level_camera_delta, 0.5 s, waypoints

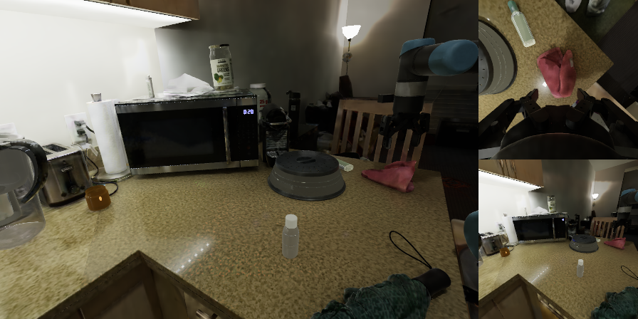R 505 255 717, 1 100 -4, 100 -1 8, 85. Camera 390, -2 36 93, 100 5 0

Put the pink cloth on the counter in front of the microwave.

R504506496505503501501
